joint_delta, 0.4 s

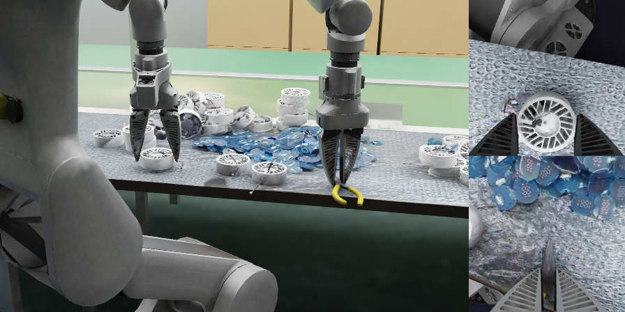R joints 4 -15 -109 -55 59 -68 40, 584 -133 21, 0 0 -100, 80 -59 0, 16. L joints -31 54 144 -125 2 16 -55, 410 233 30, 7 6 -100, -65 76 0, 78. Camera -469 -793 515, 70 63 -34, 67 -74 0

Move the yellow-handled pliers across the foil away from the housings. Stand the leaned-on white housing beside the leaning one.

R580439395396391663626494 L547410415627429465482495
